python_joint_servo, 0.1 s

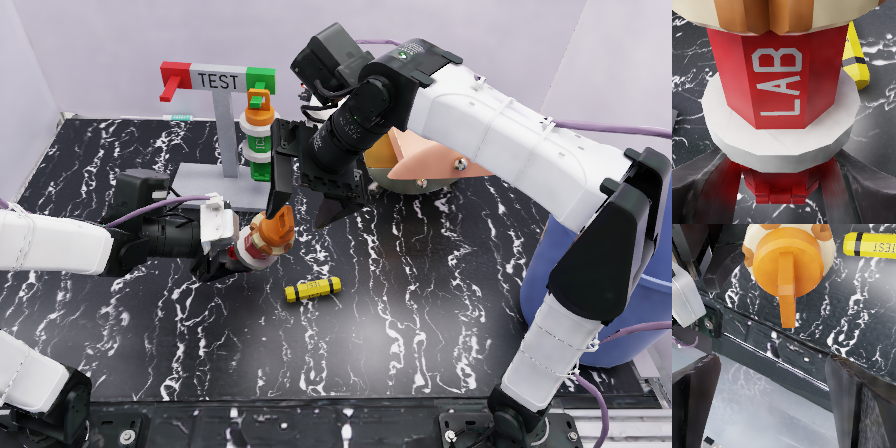R joints 49 93 98 -66 -8 41, 212 5 244, 24 46 -86, 23 -88 -40, 66. L joints -19 79 28 16 51 50, 267 92 88, 23 -91 -35, -93 -10 -36, 46. Camera -254 -10 708, 69 -6 -72, -2 -100 6
right.servo_j([0.855, 1.616, 1.717, -1.144, -0.136, 0.709])
right.gripper.move(0.066)
left.servo_j([-0.340, 1.385, 0.485, 0.286, 0.890, 0.873])
left.gripper.move(0.046)

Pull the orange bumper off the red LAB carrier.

right.servo_j([0.858, 1.616, 1.692, -1.118, -0.093, 0.698])
left.servo_j([-0.338, 1.391, 0.483, 0.284, 0.888, 0.874])
left.gripper.move(0.000)
